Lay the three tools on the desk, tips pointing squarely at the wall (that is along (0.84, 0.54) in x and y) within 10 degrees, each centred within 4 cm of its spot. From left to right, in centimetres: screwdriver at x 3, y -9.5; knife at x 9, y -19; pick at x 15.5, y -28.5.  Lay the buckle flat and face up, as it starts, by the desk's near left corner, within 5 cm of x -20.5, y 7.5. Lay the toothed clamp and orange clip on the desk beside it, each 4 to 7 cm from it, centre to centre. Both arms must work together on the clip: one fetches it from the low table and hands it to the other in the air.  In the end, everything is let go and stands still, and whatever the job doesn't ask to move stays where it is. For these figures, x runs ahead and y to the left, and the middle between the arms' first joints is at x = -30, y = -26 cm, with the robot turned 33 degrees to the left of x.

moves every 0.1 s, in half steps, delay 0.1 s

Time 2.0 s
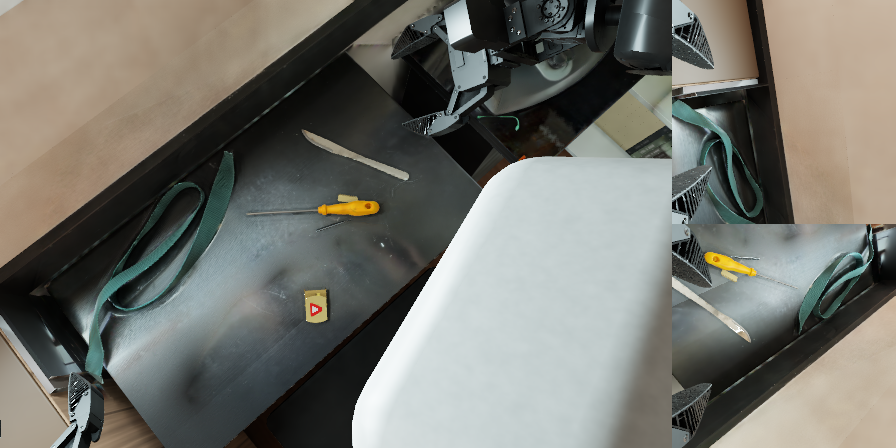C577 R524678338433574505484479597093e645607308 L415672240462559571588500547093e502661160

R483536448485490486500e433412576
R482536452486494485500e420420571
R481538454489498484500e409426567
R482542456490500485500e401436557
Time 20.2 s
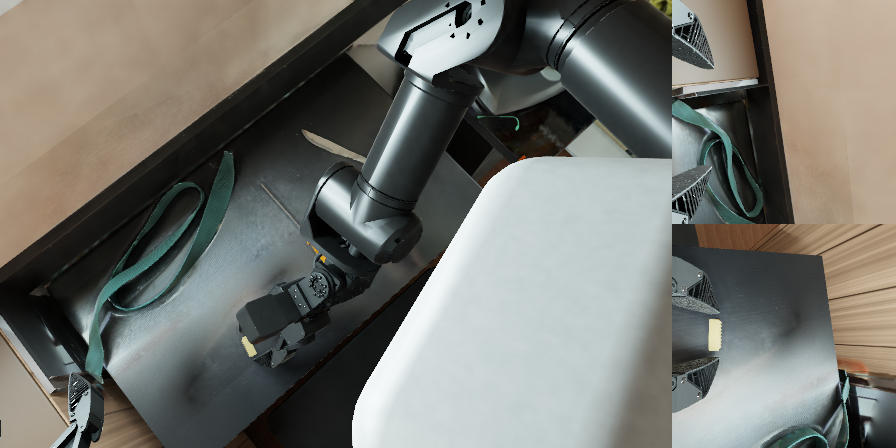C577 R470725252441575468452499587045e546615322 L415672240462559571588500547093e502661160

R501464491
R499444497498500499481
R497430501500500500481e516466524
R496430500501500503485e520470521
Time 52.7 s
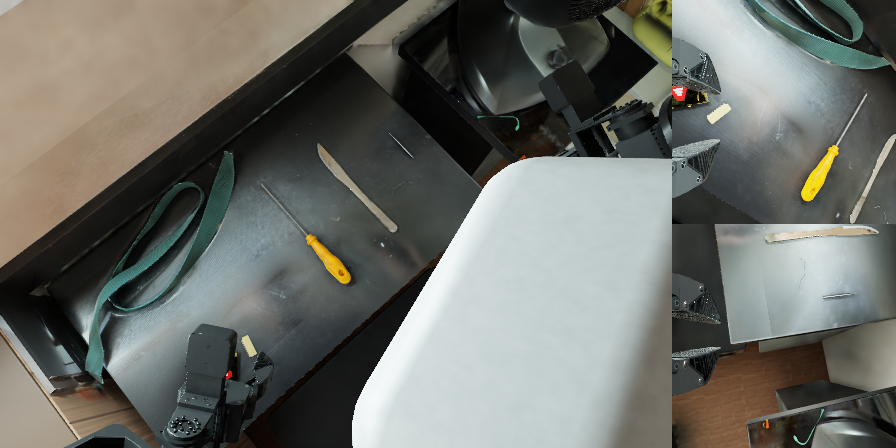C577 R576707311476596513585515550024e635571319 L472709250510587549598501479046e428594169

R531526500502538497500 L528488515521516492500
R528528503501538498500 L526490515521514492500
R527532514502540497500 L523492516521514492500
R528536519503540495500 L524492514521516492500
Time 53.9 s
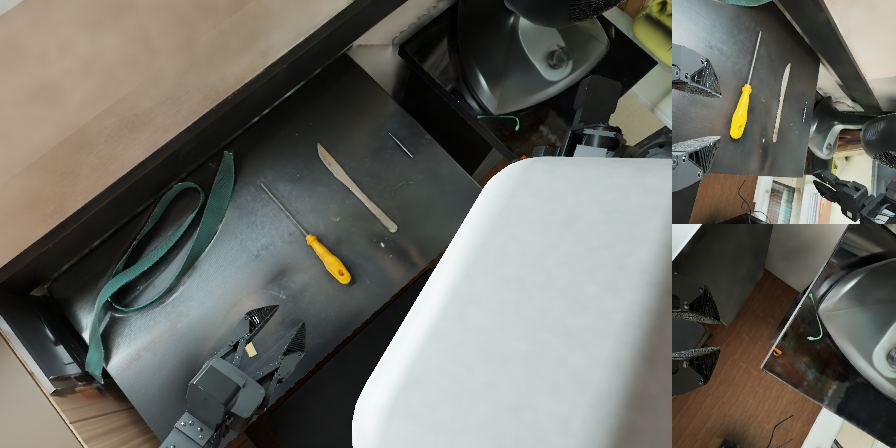C577 R589729327504595530595506469024e641605314 L490700263549549572583500444039e429603169

R514542546503538495500 L525492517519518488495
R513542545503538495500 L526492518518518485495
R504524528501522498500 L514498511510510492500
R503520525501520498500e495534485 L511500509509508493500
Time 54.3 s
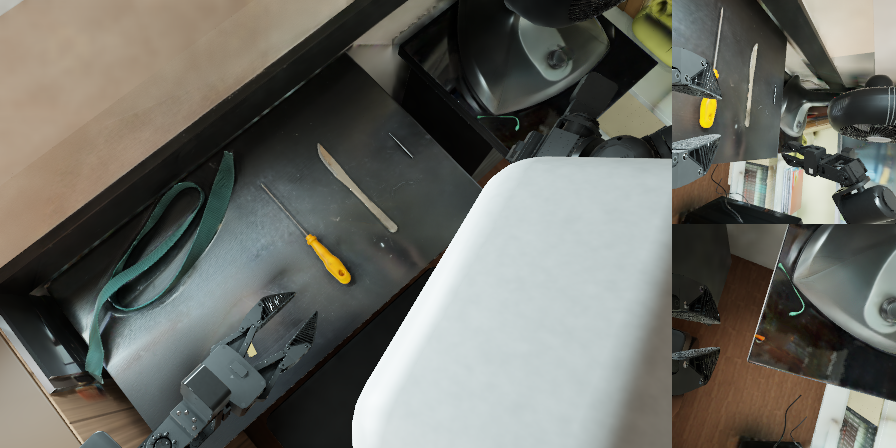C577 R593737334515595528584503446024e639616311 L495697266561535571576500435036e429609177

R510526527500524496500e494540483 L515494509511510490500
R511528525500524496500 L516496512511512490500
R507516516501514498500 L508500507506506494500
R502510515502512501500 L506500506505504496500
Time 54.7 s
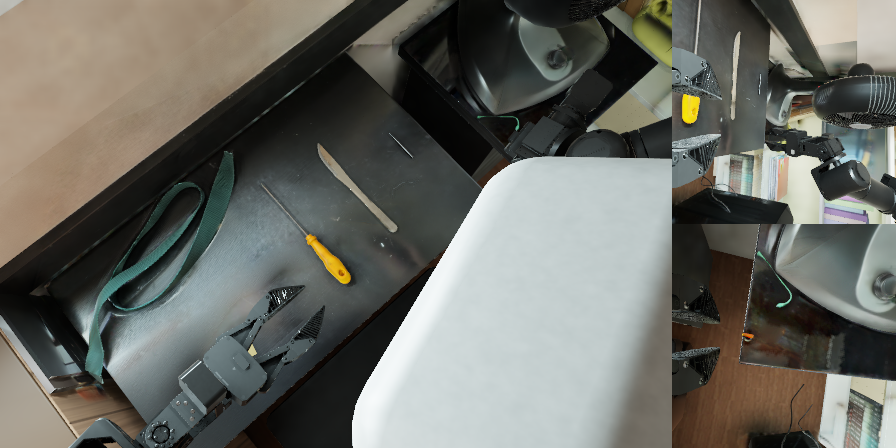C577 R594741338521594526576501435024e637623309 L498695269568526569571500430035e429614182

R505512515501512498500 L507498504505506496500
R504512516501512498500 L509498505505506496500
R503510514500510500500 L506498506505504496500
R504508512500510500500 L505498503503504495500
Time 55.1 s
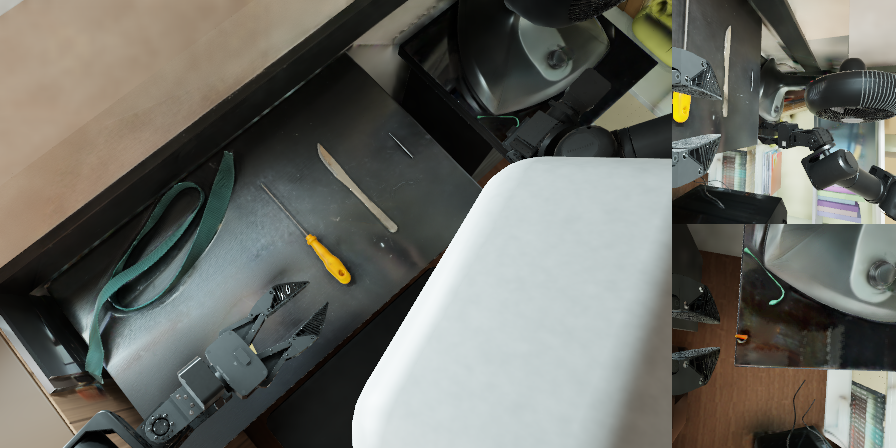C577 R595744340523594524571500429024e635626308 L500695270571522567569500427035e430616185

R503508511501508498500 L503500502
R501508510501508498500 L503500502504504498500
R502508508501508498500 L505498503504504498500
R503506507500506500500 L502500504
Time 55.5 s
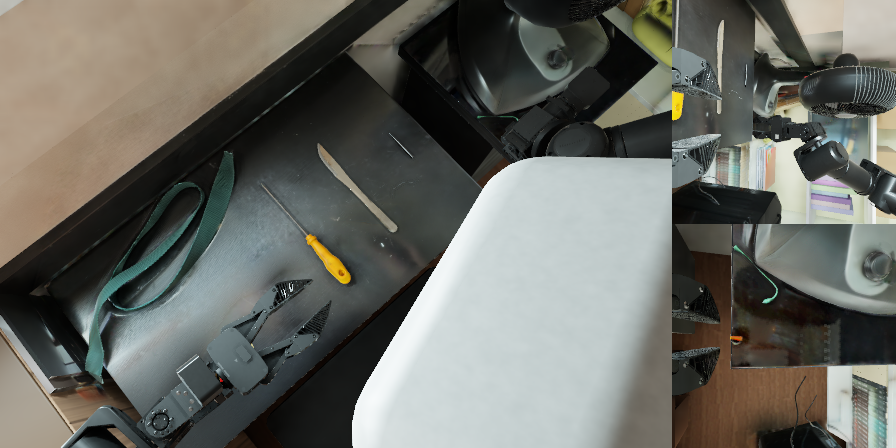C577 R595745342526594523567500425024e634628308 L501694270573519566567500425035e431618187

R501504505
R501500505
hold
hold
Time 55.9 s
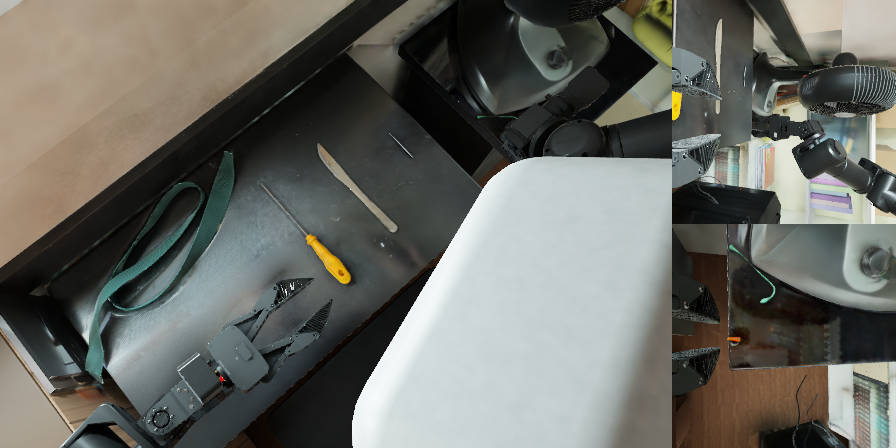C577 R596746343526594522565500424024e634628308 L501694271574518565566500425035e431619187

hold
R510512503
R517522506
R526536507
R526546507498502499500
R520544502
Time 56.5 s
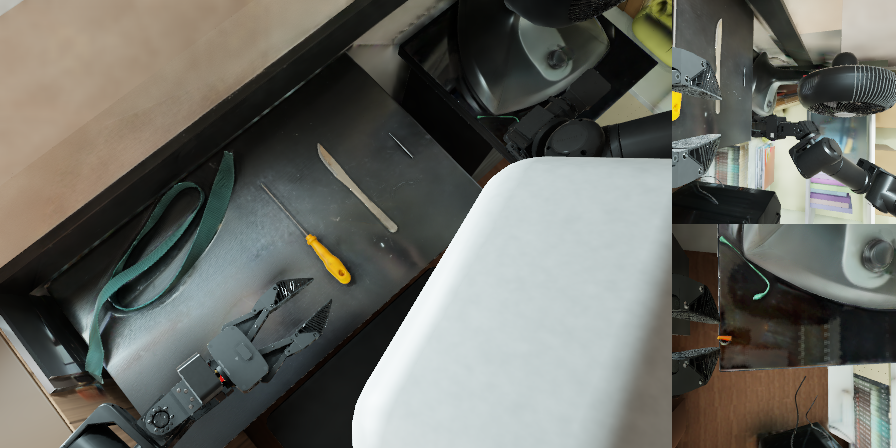C577 R599751344525594522565500424024e633630307 L501694271574518565566500425035e431619187

R508536502
R499520502
R500510500
R500502500501500498483
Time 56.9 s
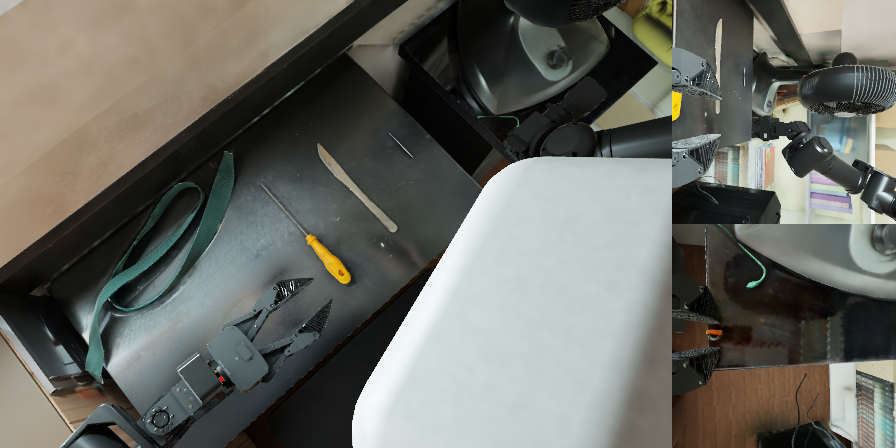C577 R601757345526594522564500424024e632633305 L501694271574518565566500425035e431619187

R498502499500500500483
R498502499500500500487
hold
hold
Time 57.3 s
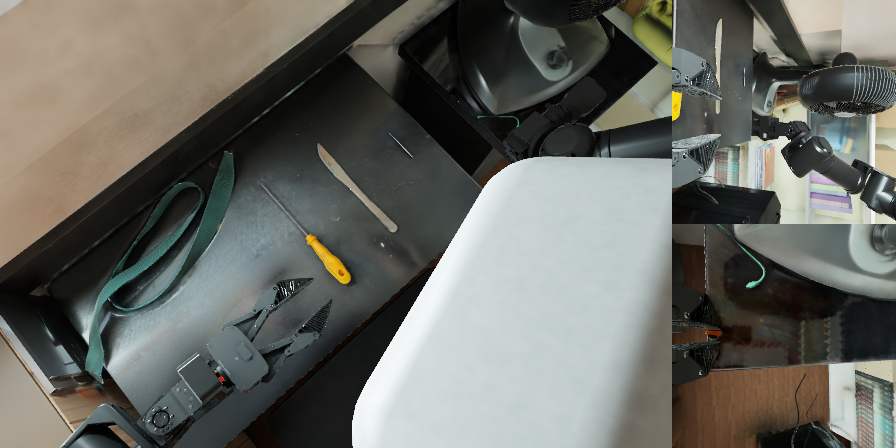C577 R601757345526594522564500423011e632634305 L501694271574518565566500425035e431619187

hold
R499486497
R499472497
R503442499502494501490
R503418499502490504490
R503406495505480508491
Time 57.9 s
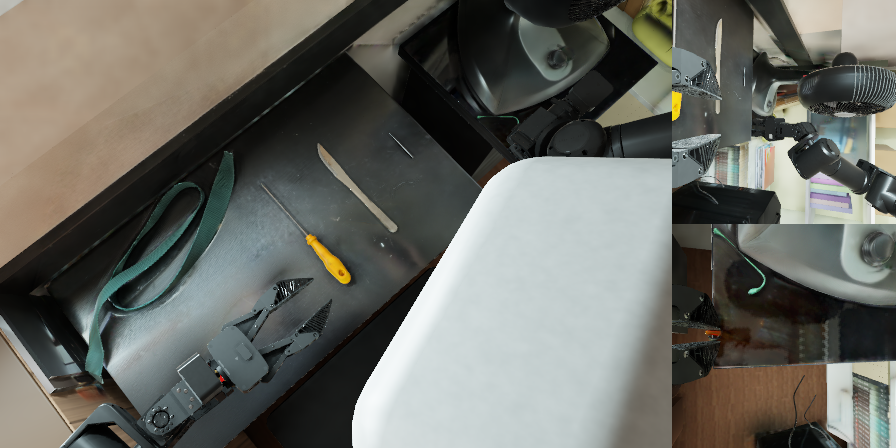C577 R600749345525594523566501425011e635627308 L501694271574518565566500425035e431619187

R501406491507468511491
R507408485504464512491
R508408484503464511504
R507408485505466510490
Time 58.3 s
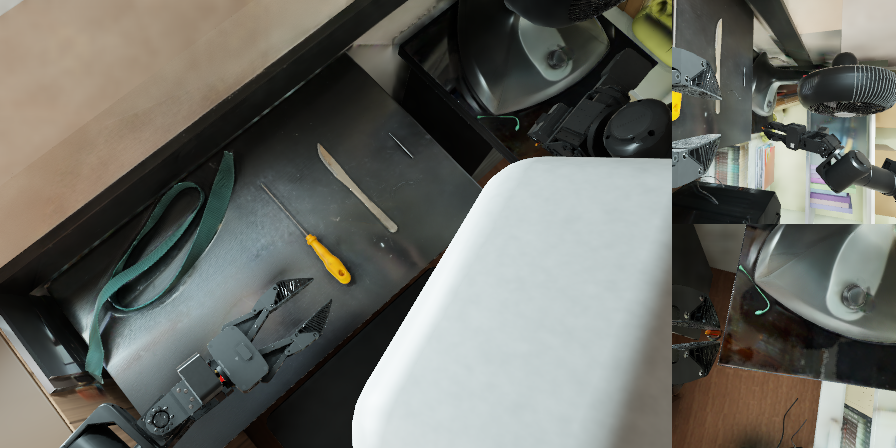C577 R600730344510594531580511441011e640602315 L501694271574518565566500425035e431619187

R506412483503466511500
R510434480500474507491e454382526
R511448493502482504504e464416513
R505474491499490502500
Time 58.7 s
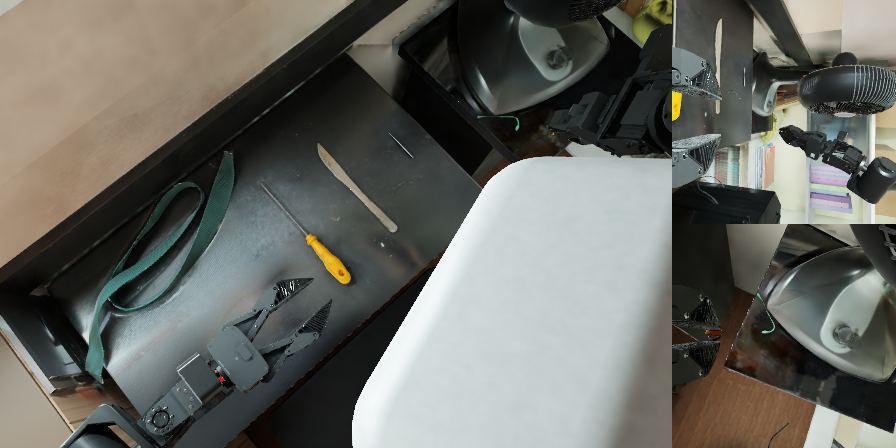C577 R600715342496594535589519459011e634577321 L501694271574518565566500425035e431619187

R507490497500496500490
hold
R500498500501500498504
hold
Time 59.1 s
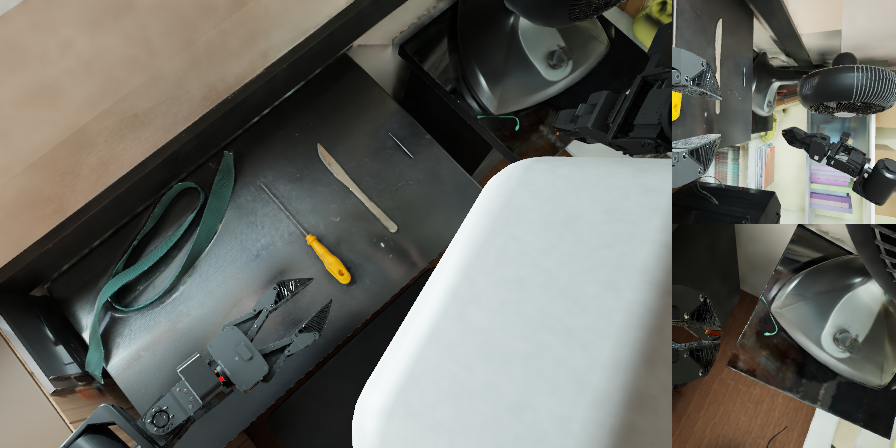C577 R601713341494594535590520462011e632573322 L501694271574518565566500425035e431619187

R498500499500500500490
hold
R500500500500500500504
hold
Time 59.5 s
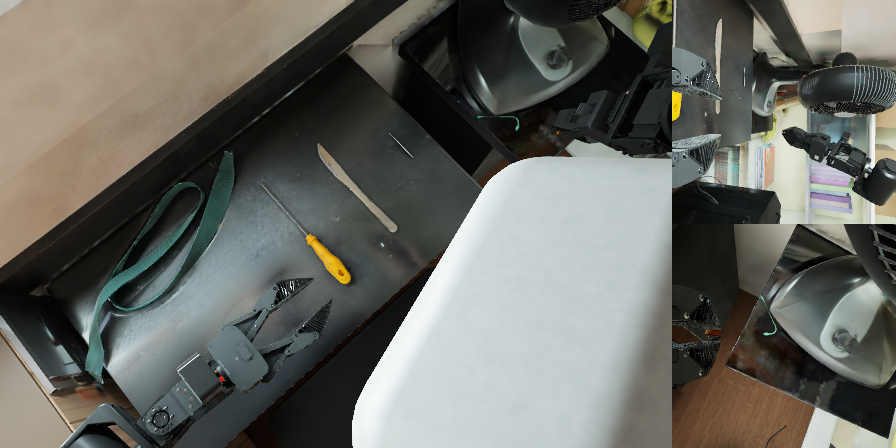C577 R601712341494594535590520462011e632573322 L501694271574518565566500425035e431619187

R500500500500500500490
R486504496500498504490e503504499
R446512489498490515504e511518497
R393518476496482530500e521536492
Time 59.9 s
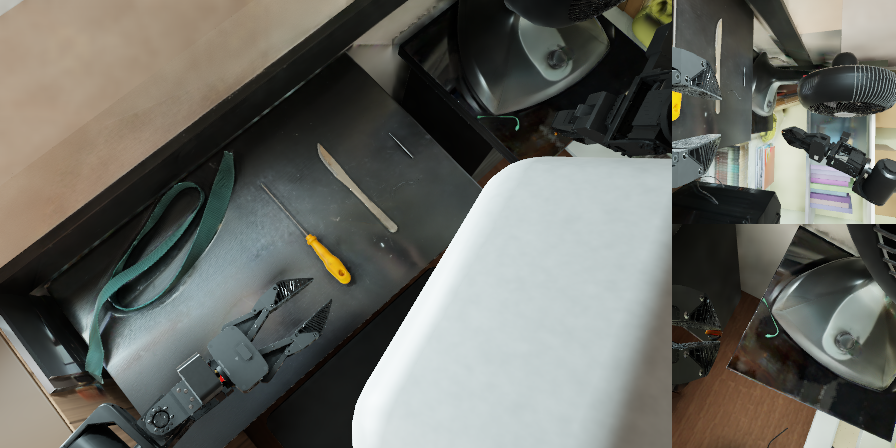C577 R598713340491594534591522464011e633574321 L501694271574518565566500425035e431619187

R347516464495474544500e528554489
R314506444493466554490e531570484
R297488427495460560490e528582480
R296470408495454562504e522594478
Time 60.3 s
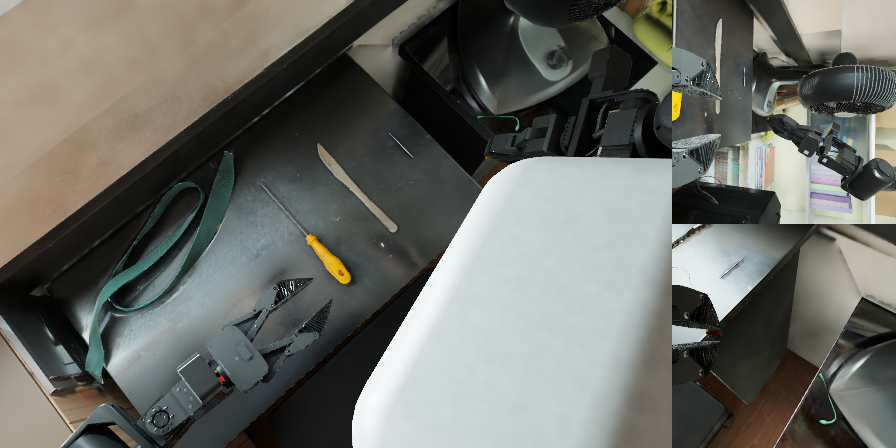C577 R570716331460588525587545479011e637584319 L501694271574518565566500425035e431619187

R306456388495450562500e513600478
R328446378498450557500e504602477
R353440372500452554490e496600476
R384444374500454547490e488594477
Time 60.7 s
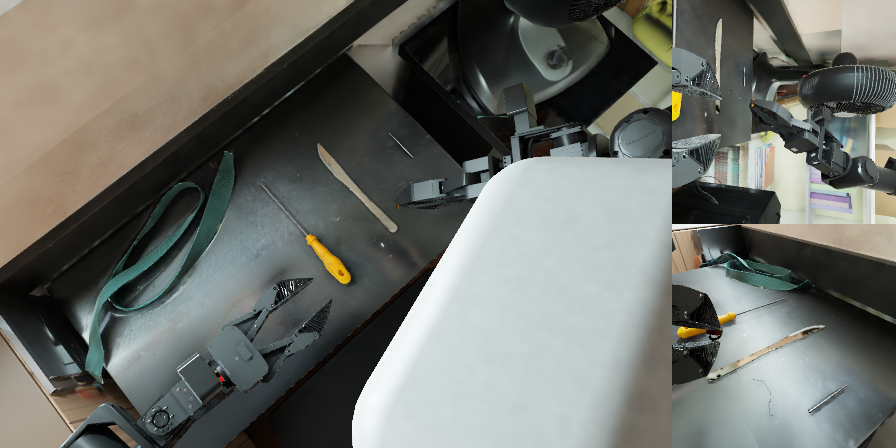C577 R526705303418558496557582507010e640606314 L501694271574518565566500425035e431619187

R413456385501458538504e482582480
R433464409504466533500e479568485
R455476431503474523500e481550489
R476488458503484511500e488530493
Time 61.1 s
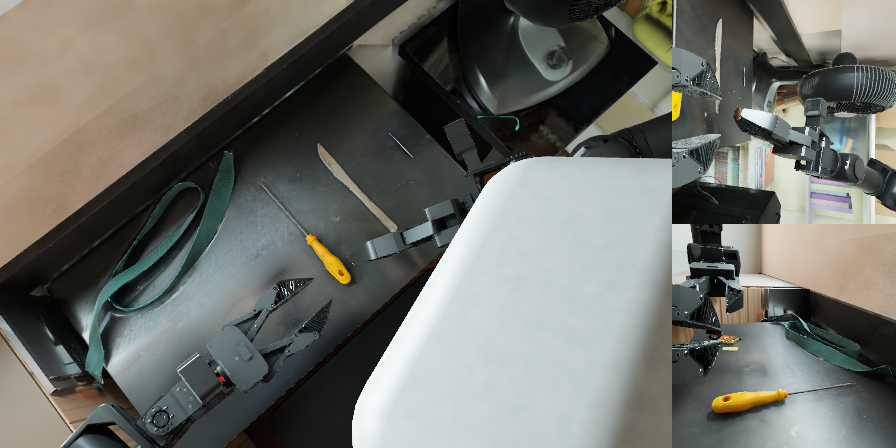C577 R510697280411535471530593521010e637621310 L501694271574518565566500425035e431619187

R490494489501494505500e495510497
R496498502
R500502504
hold
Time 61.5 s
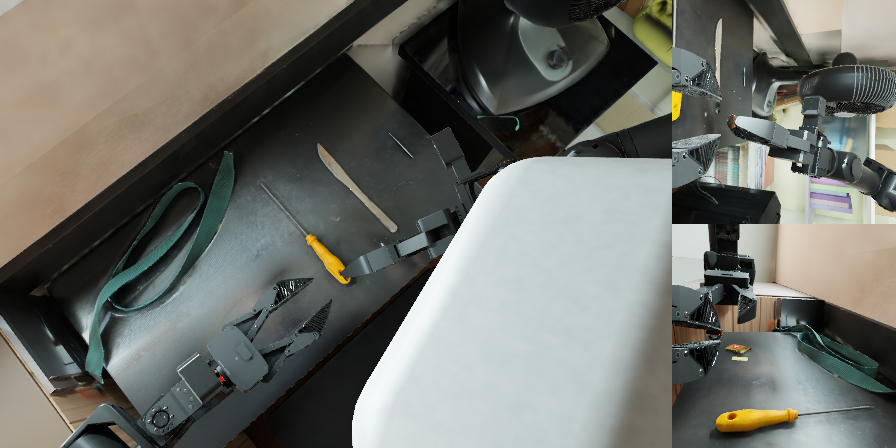C577 R508696276411532467526594522010e636624310 L501694271574518565566500425035e431619187

hold
L513502505
L523504512
L529504513
L526504511
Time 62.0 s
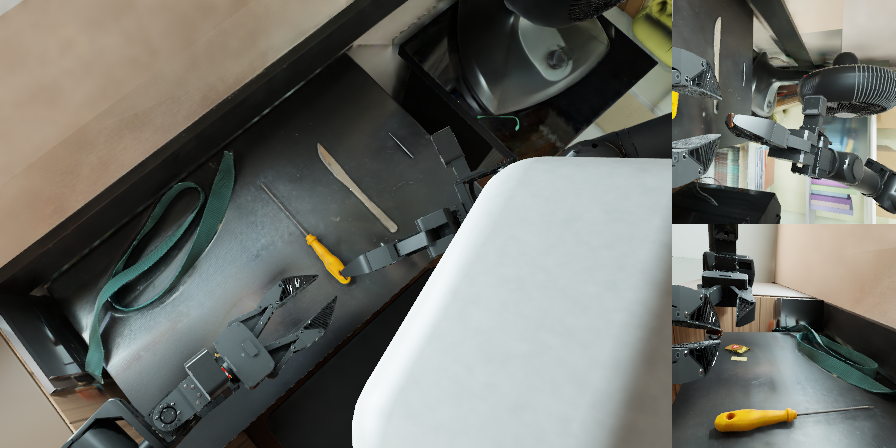C577 R508696277411532467526594523010e635624310 L503695272573518566567500425035e431620189

L521502508
L516502508
L512502507
L512502507
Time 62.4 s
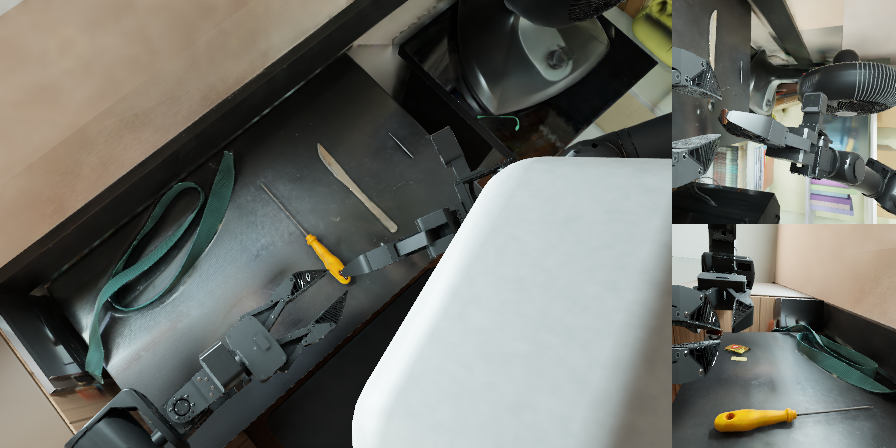C577 R508696277411532467525594523010e635624310 L507695274574518565566500425035e432621191

L510502506
L510502506
L510502506
L507502504
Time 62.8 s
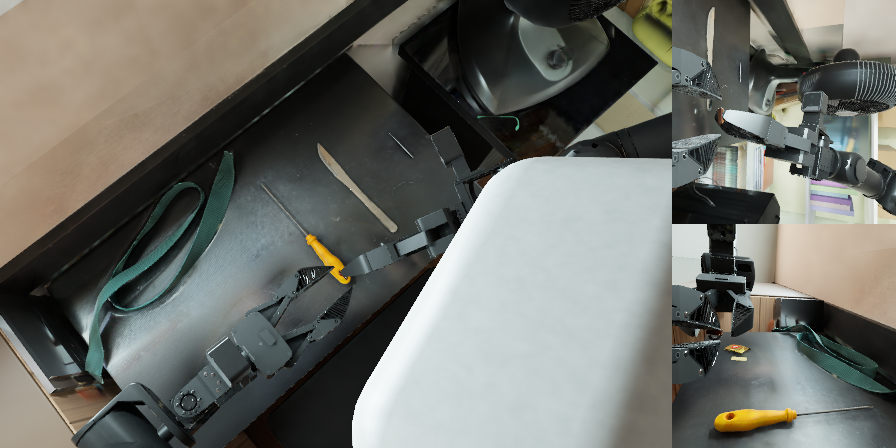C577 R508696277411532467525594523010e635624310 L508696275574518565566500425035e432622192

L503500502501500498474
L500502500501500498474
L500502500500500500480
L503500499500502500493
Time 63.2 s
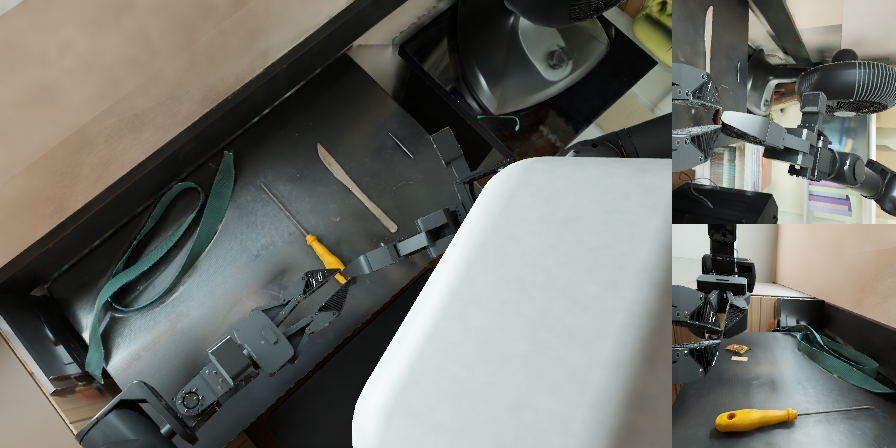C577 R508696277411532467526594522010e635624310 L509696276574517566567500425016e433622193

L503500499500502500494
L501500498500500500494
hold
hold
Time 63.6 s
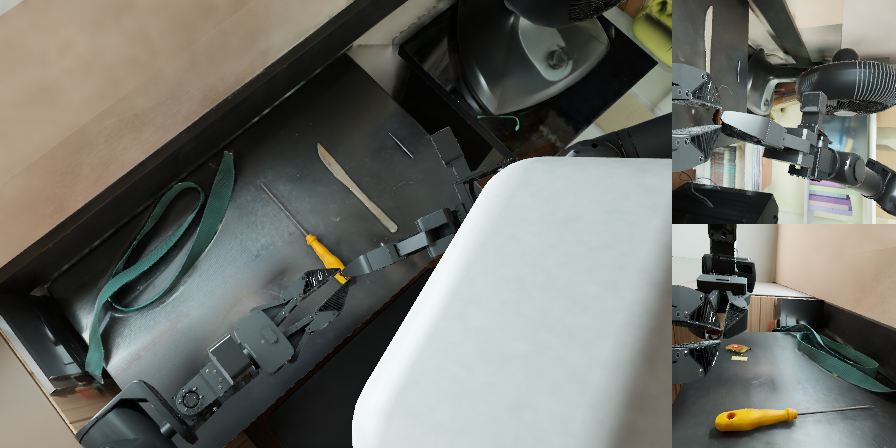C577 R508696277411532467526594523010e635624310 L509696276574517565566500425016e433622193

hold
hold
R500498500500500500524
R500498500500500500524
R508492502500500500519 L491498492
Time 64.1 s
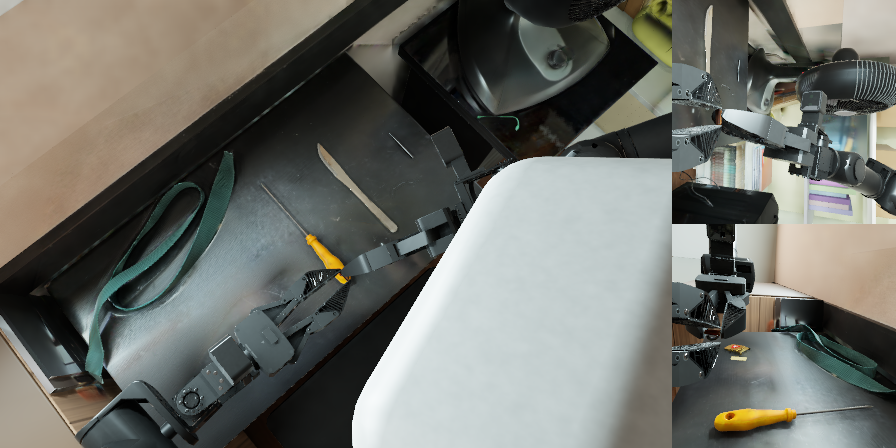C577 R508696277411532467525594522020e636624310 L509696276574517565566500425016e433622192

R517484506501500498507 L479498485
R527478509 L458502480492492509490
R531476507 L448508478486484515490
R533476508 L443508482481478519490
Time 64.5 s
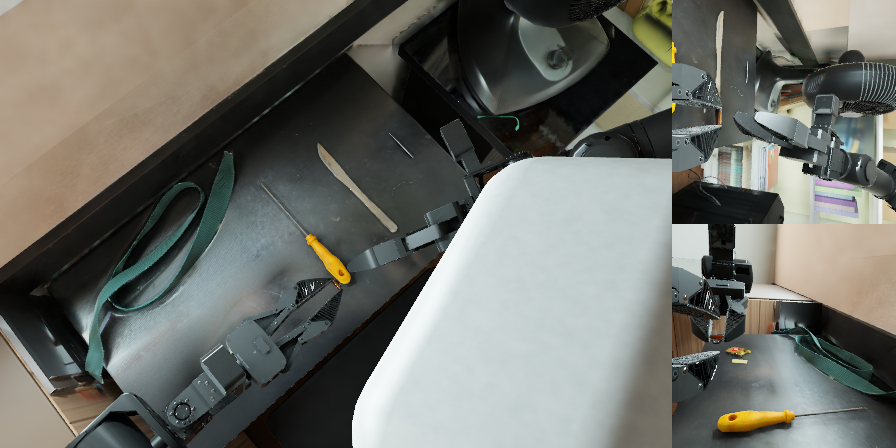C577 R511692278411532468526594523033e637618311 L504697272571523567568500427016e431618188

R533476508 L448514483479476520490
R533474508 L448510485479476520490
R533474508 L449512484477476519490
R529478506 L448510485475474518490
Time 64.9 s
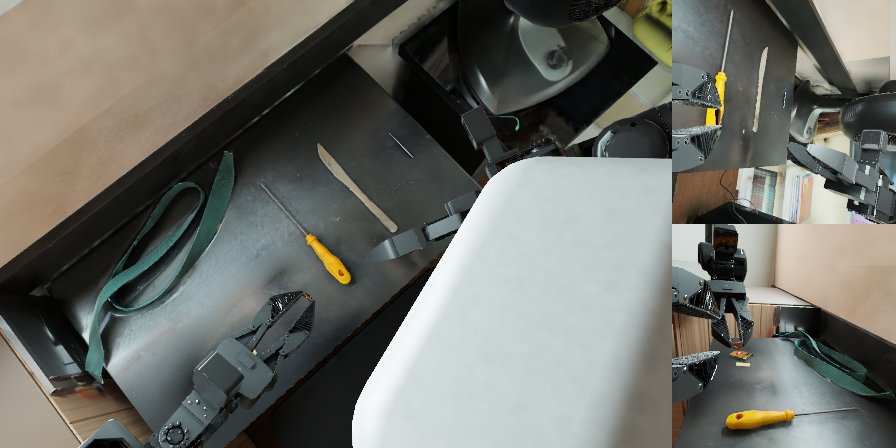C577 R517686281411532468526594523033e639609314 L494701268555543572579500439016e428608178

R526482507 L450508486476476516490
R517490503 L450508486476476513490
R508498498 L448510485475476515490
R502502497 L451510485475476515490
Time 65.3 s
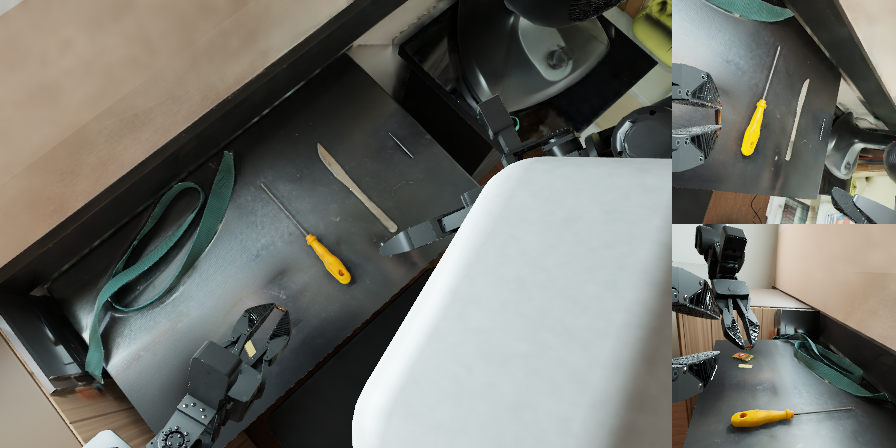C577 R521683282411532468526594523033e640602316 L483705264536562569589499454016e428600172

R504502498 L452510487474476512490
R504502498 L450512486473476510490
R504502498 L449510488473478510490
L451510489473478510490
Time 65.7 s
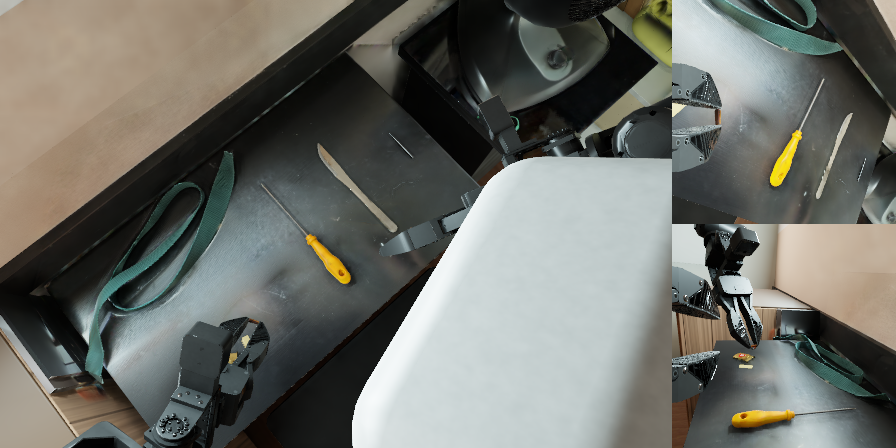C577 R521683282411532468526594523033e640601316 L473708259519578559596499471016e427595172

L451510492473478510490
L450514491472478509490
L445516490471478506490
L449526492474482505490
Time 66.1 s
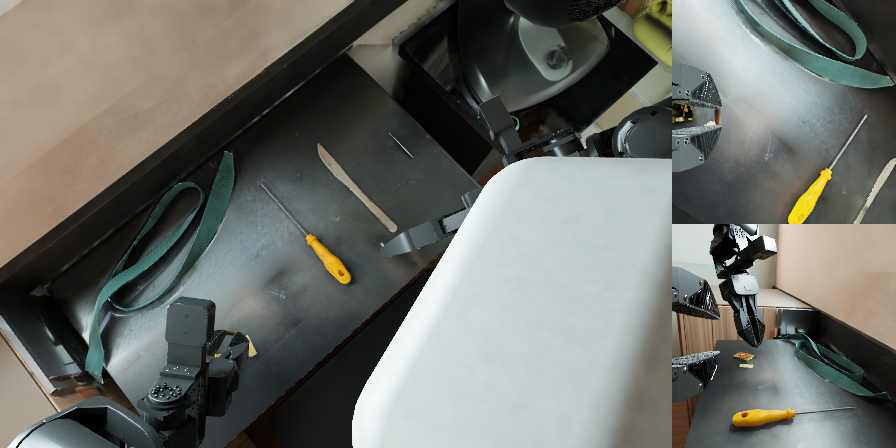C577 R521683282411533468526594523033e640601316 L464712255506590542599499488016e426592179

L454536496478484505490
L472548497488490504490
L487556502
L496544500
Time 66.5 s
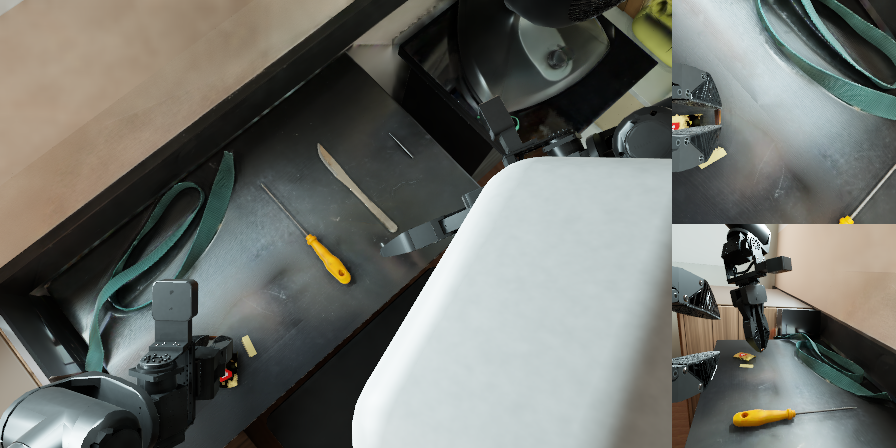C577 R521683282411533468526594523033e640601316 L458720254501595531600500497016e425592188

L497528501
L496512502500498500516
L496504502500498500516
L495500501500500500513
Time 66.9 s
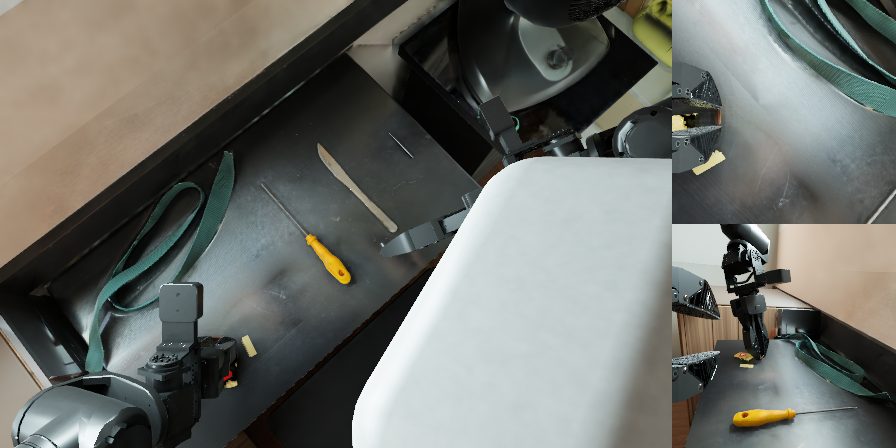C577 R521683282411533467526594523033e640601316 L458724254501595531600500497022e426596190

L496496502500500500505
L493486500
L492476498
L491454495
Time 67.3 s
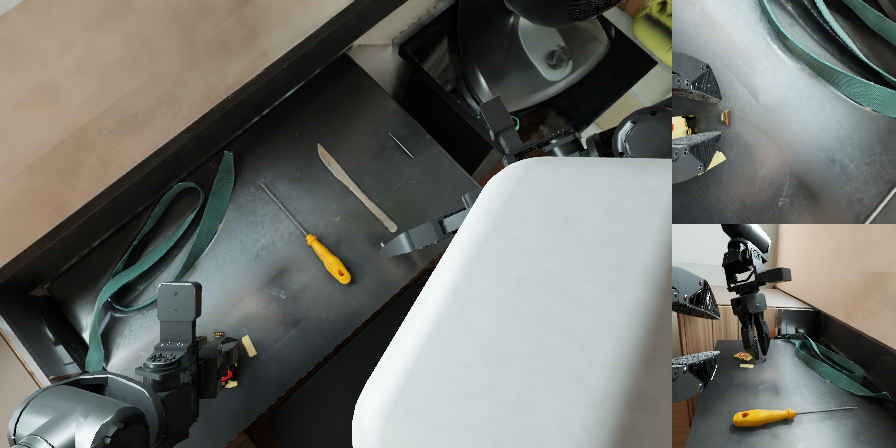C577 R521683282411533467526594523033e640601316 L457723254501595531600500497030e426594189

L491440495
L493452500
L493462500
L493466496
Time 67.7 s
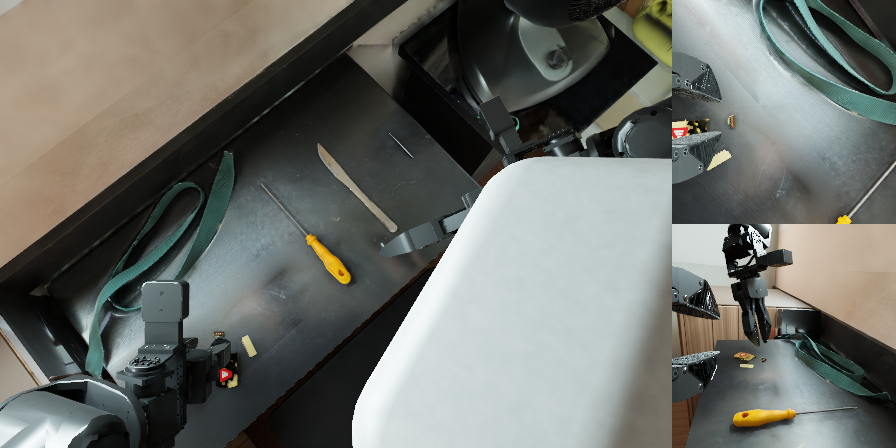C577 R521683282411533467526594523033e640601316 L456714253501595531600500497030e426589184

L494466499
L497472498
L497478498
L498486499
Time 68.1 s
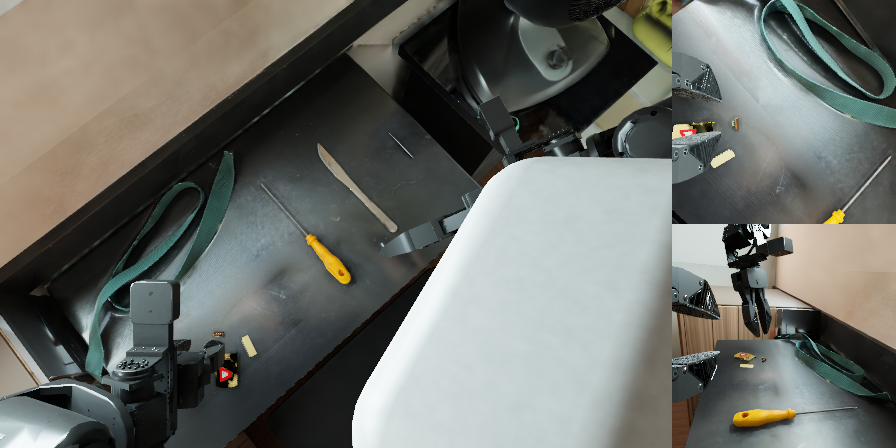C577 R521683282411533467526594523033e640601316 L455708252501595531600500497030e426586180

L498488499
L499488497
L498488499
L498488499
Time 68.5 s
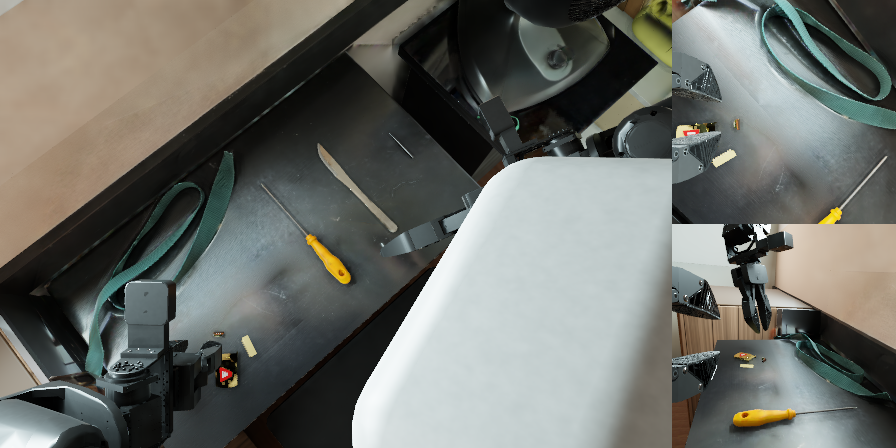C577 R521683282411533467526594523033e640601316 L455706252501595531600500497030e426585179

L498488499
L498488499
L500492500
hold
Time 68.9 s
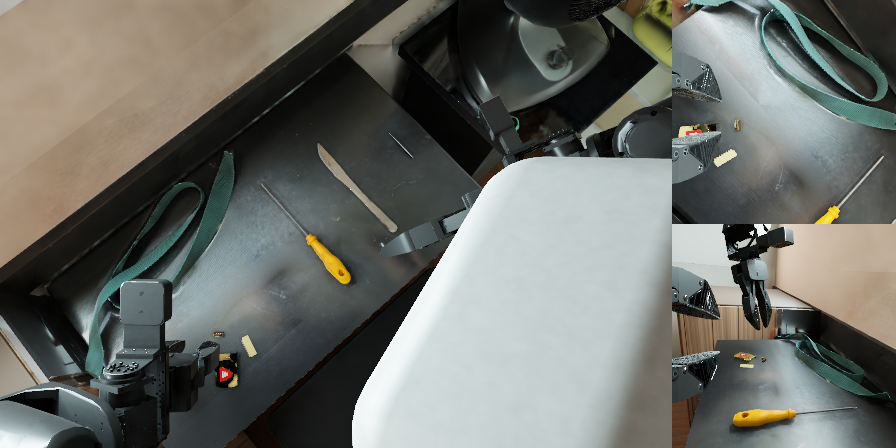C577 R521683282411533467526594523033e640601316 L454704252501595531600500497030e426584177

hold
hold
hold
hold
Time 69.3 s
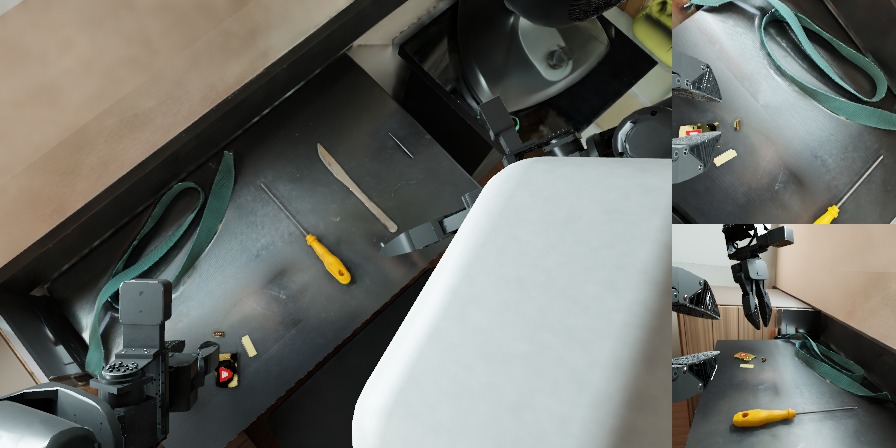C577 R521683282411533467526594523033e640601316 L454703252501595531600500497030e426584177

hold
hold
hold
hold
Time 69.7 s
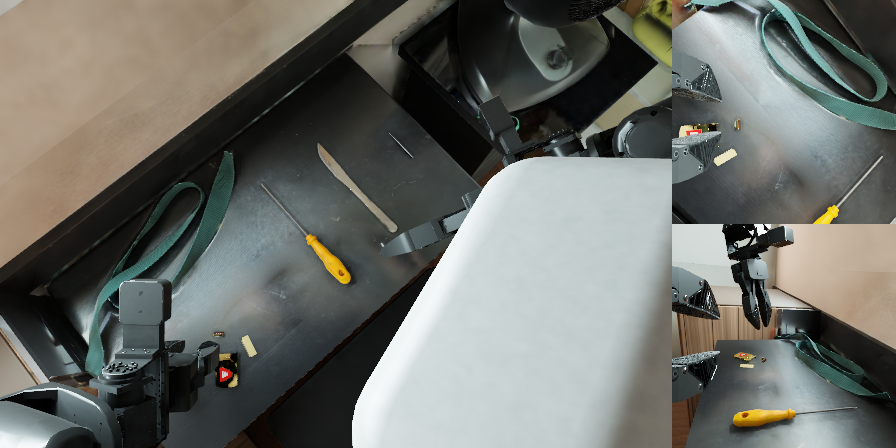C577 R521683282411533467526594523033e640601316 L454703252501595531600500497030e426584177

hold
hold
hold
hold
